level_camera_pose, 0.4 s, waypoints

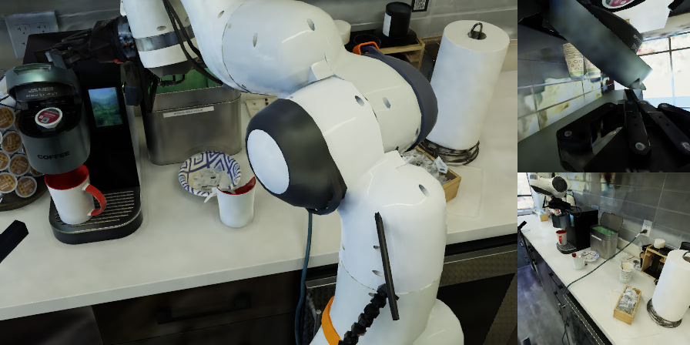R -382 540 921, -96 26 11, -14 -13 -98, 0. Camera 974, 0 66 75, 100 0 0
R405635480404526511486487402000

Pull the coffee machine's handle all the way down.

R408647468404527511485487402000
